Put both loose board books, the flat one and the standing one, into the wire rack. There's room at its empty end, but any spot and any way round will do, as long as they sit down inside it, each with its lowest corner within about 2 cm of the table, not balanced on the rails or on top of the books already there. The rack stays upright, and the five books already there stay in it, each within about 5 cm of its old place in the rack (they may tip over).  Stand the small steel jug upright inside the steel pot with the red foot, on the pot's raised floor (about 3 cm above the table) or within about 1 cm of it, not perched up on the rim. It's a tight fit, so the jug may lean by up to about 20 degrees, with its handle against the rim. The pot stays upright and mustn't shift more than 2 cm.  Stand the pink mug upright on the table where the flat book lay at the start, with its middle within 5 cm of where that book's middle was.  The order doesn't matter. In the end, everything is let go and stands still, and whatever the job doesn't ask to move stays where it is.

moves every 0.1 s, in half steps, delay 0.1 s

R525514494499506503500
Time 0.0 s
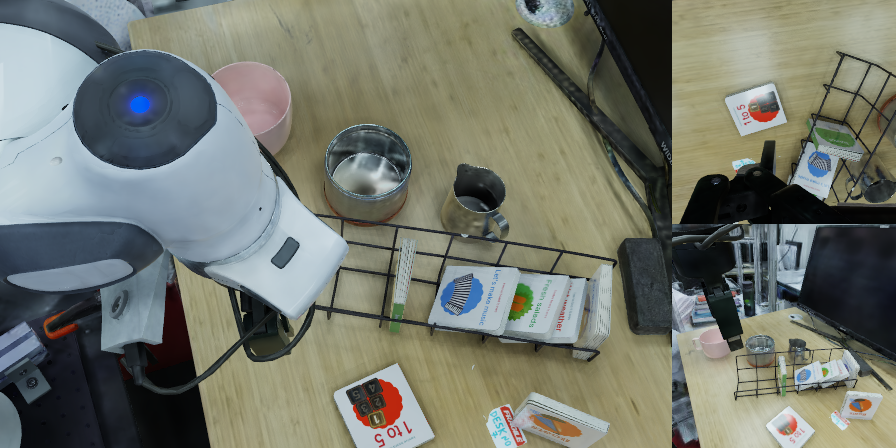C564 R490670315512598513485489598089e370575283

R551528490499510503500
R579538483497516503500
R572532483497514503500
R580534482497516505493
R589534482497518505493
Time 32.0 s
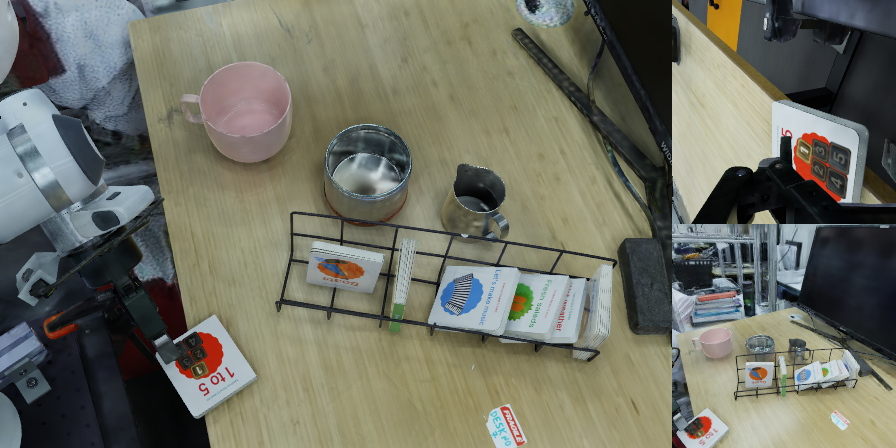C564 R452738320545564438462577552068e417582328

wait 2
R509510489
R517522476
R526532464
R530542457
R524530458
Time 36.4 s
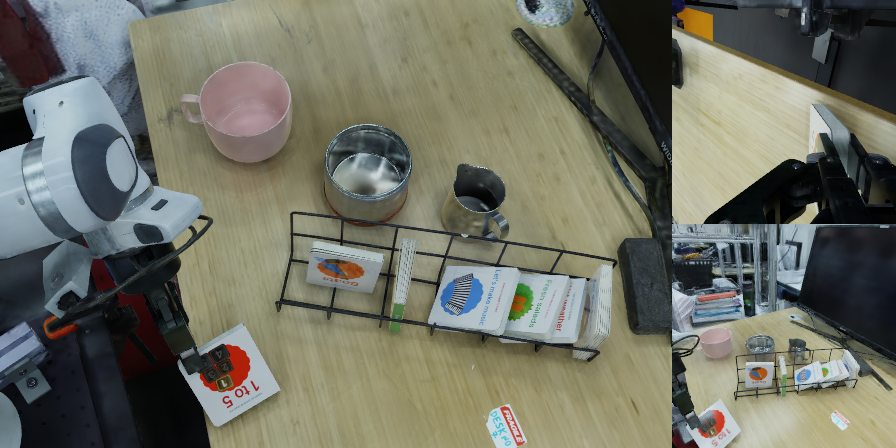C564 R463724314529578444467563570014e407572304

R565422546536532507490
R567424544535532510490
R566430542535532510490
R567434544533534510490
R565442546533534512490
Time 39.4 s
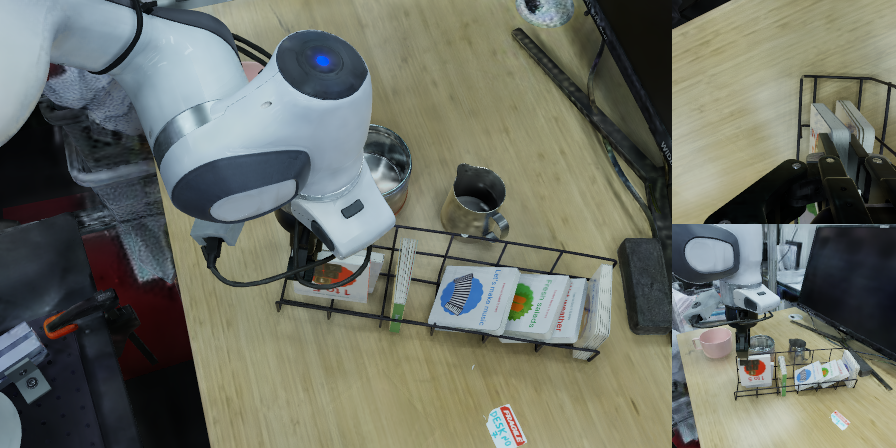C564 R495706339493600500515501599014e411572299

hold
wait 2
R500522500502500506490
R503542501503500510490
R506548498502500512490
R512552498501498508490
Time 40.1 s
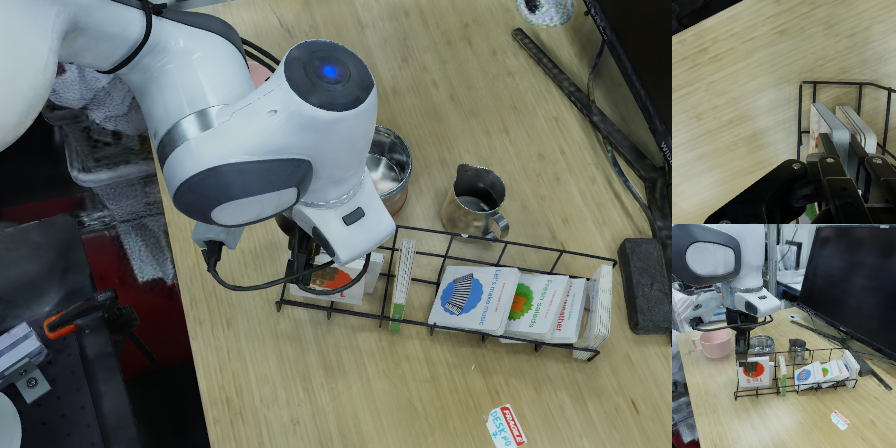C564 R494708339489599502516499599014e412573300

R514550498
R513544500
R513538500
R515532501
R515528501
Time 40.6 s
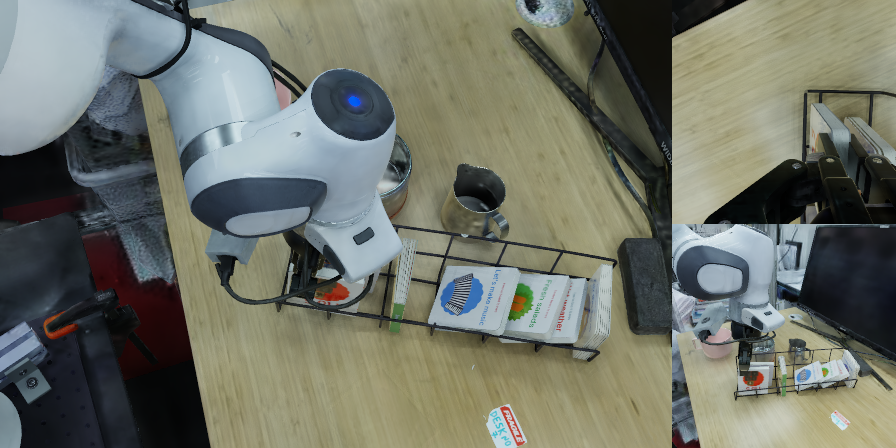C564 R493715339484599502516501599014e418575306

R514526504
R514526504500498494490
R514526504500498494490
R512522505
R512516505
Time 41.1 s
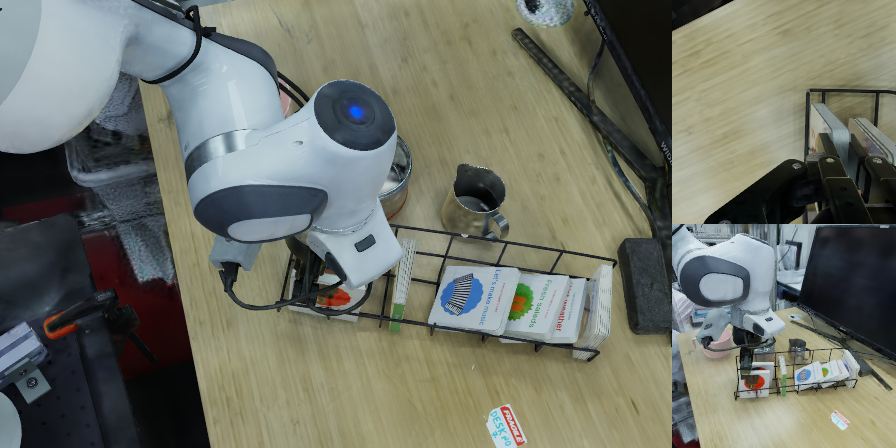C564 R494719339485599502516501599014e420576308

R511516503501496496514
R511516503501496496512
R511516503501498496512
R511514503
R509510501
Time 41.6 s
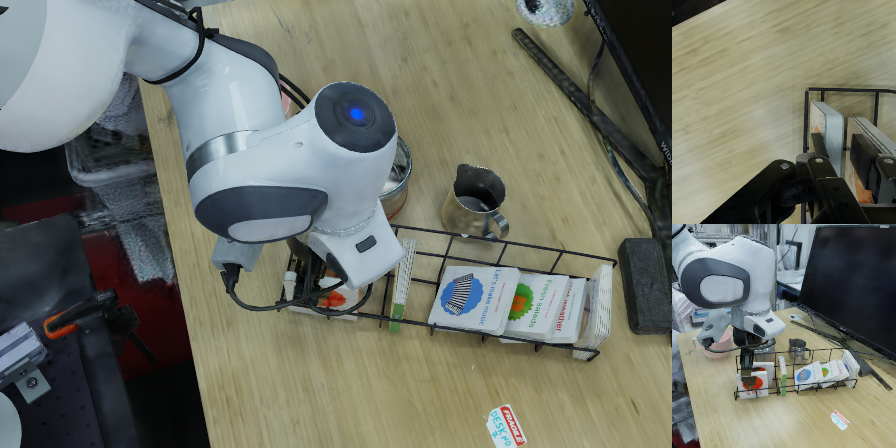C564 R495720339485599502516500599026e420576309

R505506503
hold
hold
hold
R501496497
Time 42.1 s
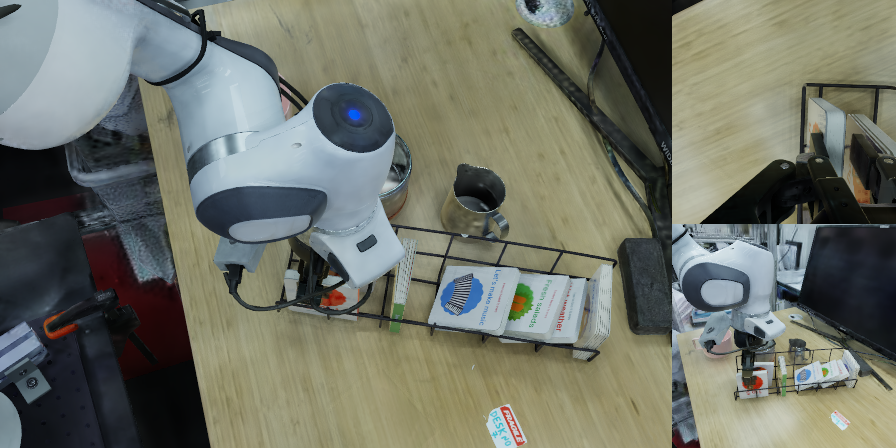C564 R495721339486599502515500599026e421577310

hold
hold
hold
R496498501
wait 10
R496500499
R495500497
R497472499
R497442499
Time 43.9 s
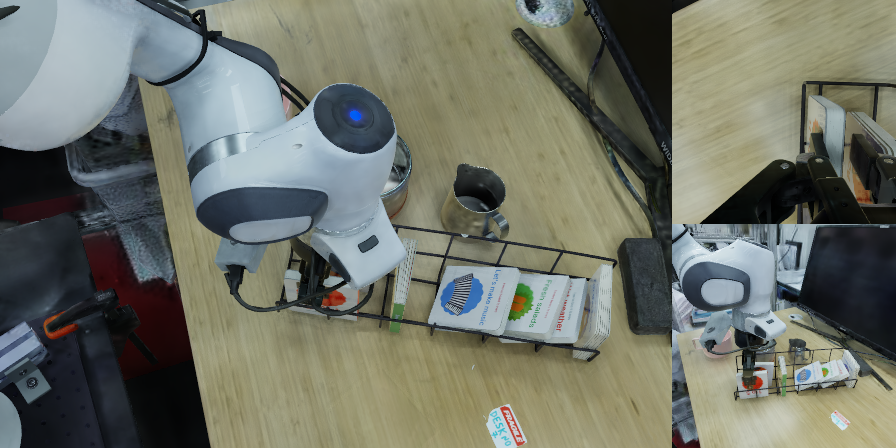C564 R496720339487599502515500599026e420576309

R523422514497512499500
R552410525495528497500
R574428535494536496500
R588454539491538497500
R588480537489536497500
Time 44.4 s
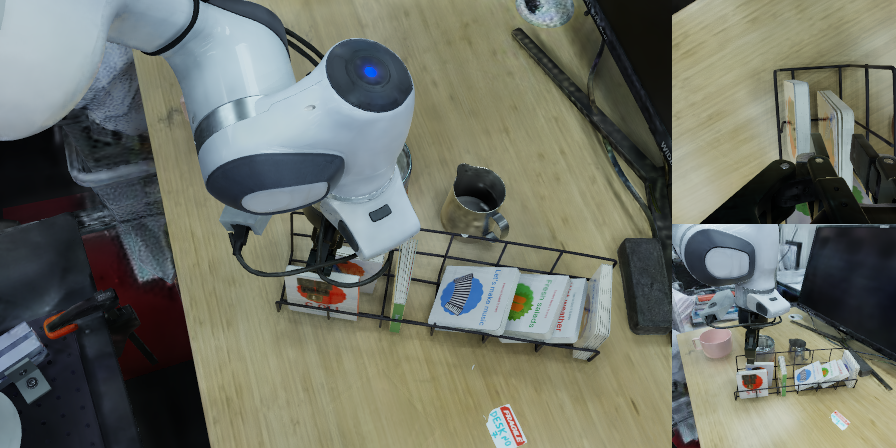C564 R501707345489599506526497596026e418575306

R591500542487536500500
R595512547487536500500
R594516552489534499500
R596520555489536499505
R598522557490536501505
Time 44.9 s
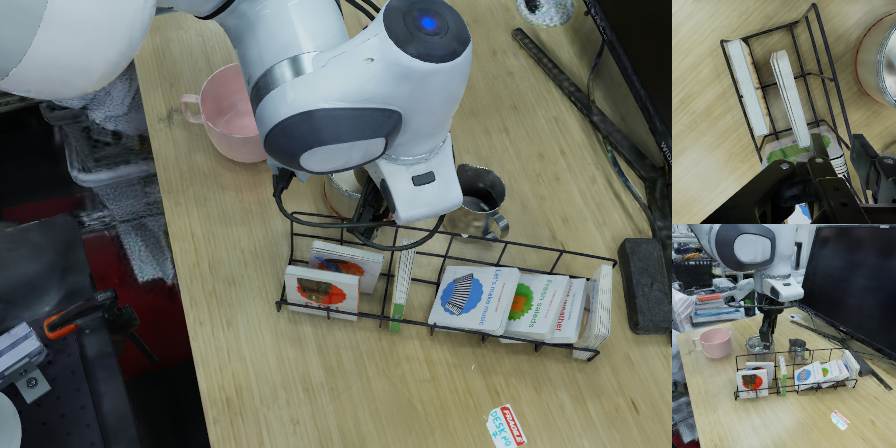C564 R518704353494600505548498588026e424579314

R596522555492536501500
R598524557492536501500
R598528557492536501500
R595530553492536501500
R598534555491536499500
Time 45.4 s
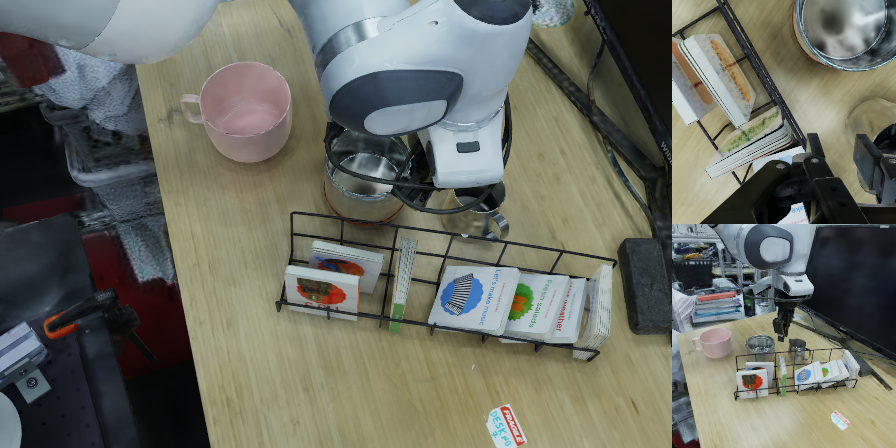C564 R533705362497600504566499575030e433587323

R596536555491536499500
R591538553492534501500
R570534542492524501500
R562534537494522500500
R553532533494520502500
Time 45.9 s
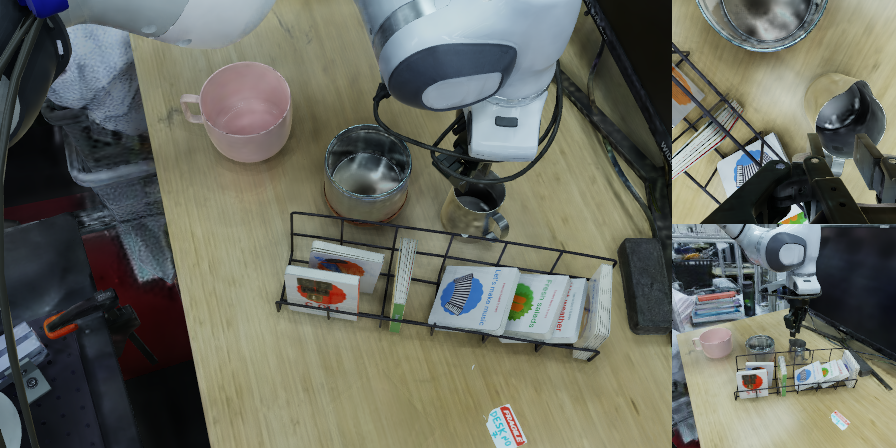C564 R546708369499600502578499562030e441596331

R548528531494518502500
R543528528496516501500
R536526526496514501500
R531526524496512501500
R526524523496510501500
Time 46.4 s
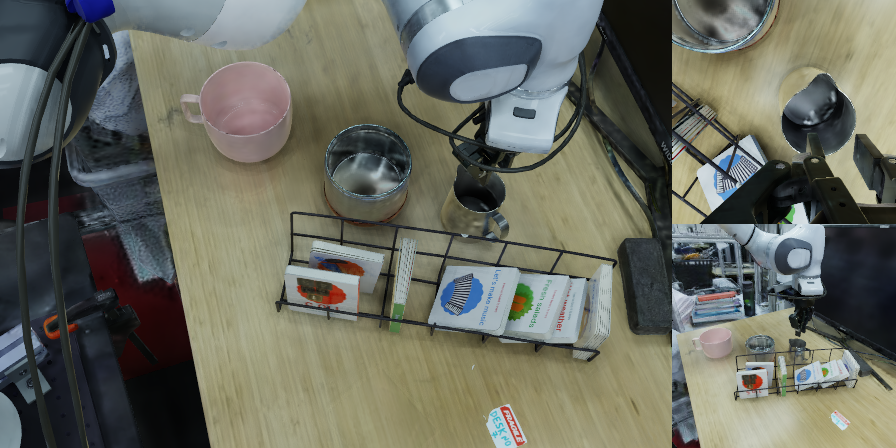C564 R552710372500600502583499556030e446602334

R524522522496510501500
R524522522497510503500
R521522520497510503500
R516520518497508503500
R511520513496506501500
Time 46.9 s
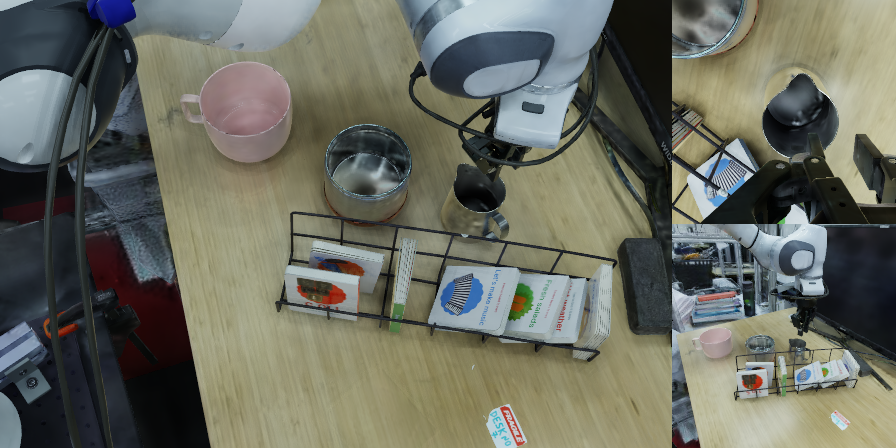C564 R555712374501600501586499552030e448606335

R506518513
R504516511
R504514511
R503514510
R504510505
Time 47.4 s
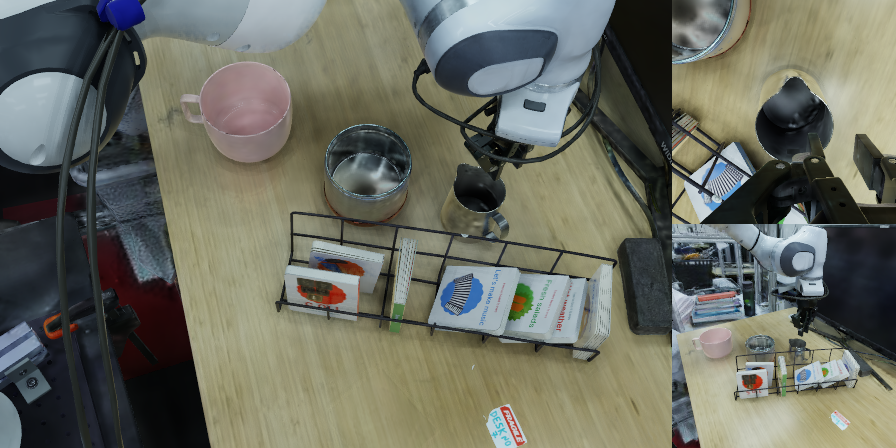C564 R556713375500600501586499550030e449608336

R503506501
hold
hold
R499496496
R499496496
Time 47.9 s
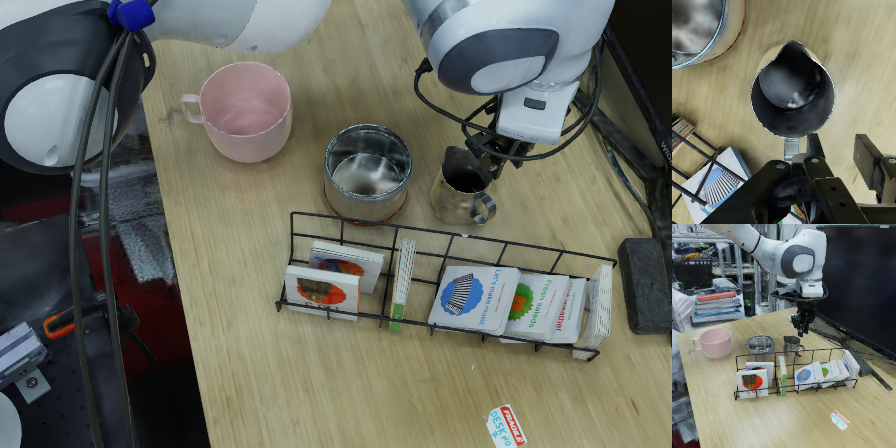C564 R556714376500600500587500550030e450610337

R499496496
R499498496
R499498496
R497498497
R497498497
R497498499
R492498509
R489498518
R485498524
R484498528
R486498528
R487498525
